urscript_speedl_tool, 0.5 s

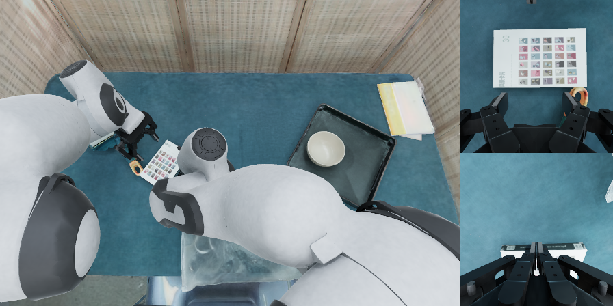R -127 800 268, -28 95 16, -52 -1 -86, 1. L -256 809 343, 27 94 -19, -53 -2 -85, 70. Camera 863, 1 93 37, 100 -1 0

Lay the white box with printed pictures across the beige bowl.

speedl(in_tool([0.007, -0.002, 0.032, 0.00, 0.00, 0.00]), a=5) # right
rq_move(255) # right
speedl(in_tool([-0.010, -0.002, 0.027, 0.00, 0.00, 0.00]), a=5) # left
rq_move(45) # left
